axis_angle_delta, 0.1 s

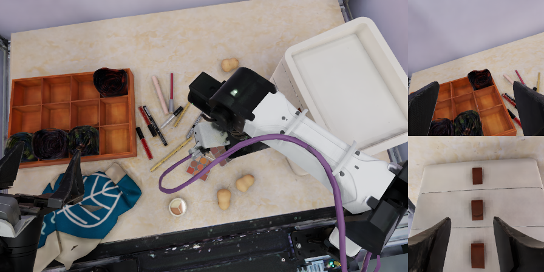R 289 -154 174, 1 -27 -96, 99 10 -1, 51. L 276 263 318, 94 -30 13, -29 -95 -15, 89. Camera 157 6 764, 23 -4 -97, -16 -99 0

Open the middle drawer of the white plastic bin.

right position: 0.1 -0.3 -0.3; rotation: -0.86 -0.12 0.49 0.9
left position: 0.0 0.0 0.0
